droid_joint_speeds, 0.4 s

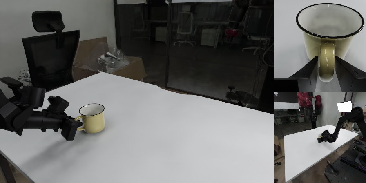R joints 12 127 50 45 24 13, 489 34 52, 85 -23 -48, -25 -97 2, 22. Camera 98 -471 451, 77 48 -42, 52 -85 -2

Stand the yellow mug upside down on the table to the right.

[0.00, 0.07, 0.11, -0.05, 0.00, 0.00, 0.82]
